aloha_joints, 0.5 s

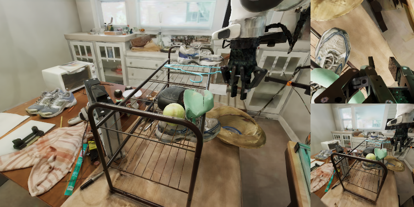R joints 116 43 -125 -137 35 97 -89, 380 26 369, -16 8 -98, -85 49 18, 31. Camera 378 535 602, 46 -72 -52, -85 -53 -1
[2.027, 0.750, -2.175, -2.399, 0.607, 1.693, -1.548, 0.35]

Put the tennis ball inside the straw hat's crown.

[1.940, 0.683, -1.933, -1.994, 0.623, 1.627, -1.335, 0.35]
